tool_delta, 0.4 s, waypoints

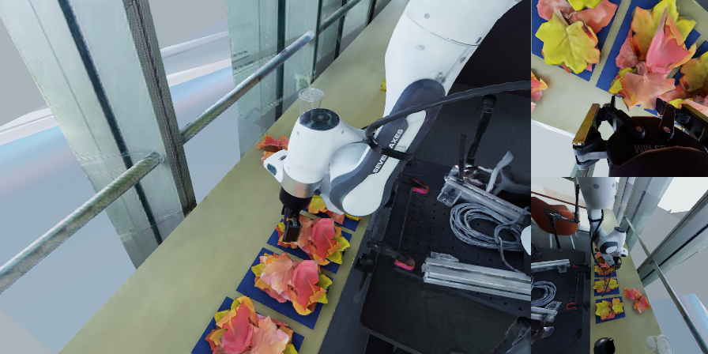R 52 642 506, -13 99 6, -1 6 -100, 82. Camera 682, 0 68 73, 100 0 0

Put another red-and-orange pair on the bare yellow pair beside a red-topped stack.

R497473446500500500508
